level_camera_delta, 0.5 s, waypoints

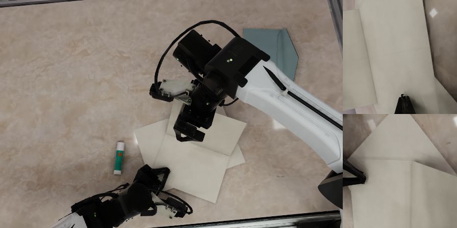R 25 628 144, -34 90 -26, 31 37 88, 95. L -31 738 29, 58 64 50, -36 75 -55, 0. Camera 752, -2 97 25, 100 2 0

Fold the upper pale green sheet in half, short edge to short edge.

R503484481495508505499 L482523492494499510501
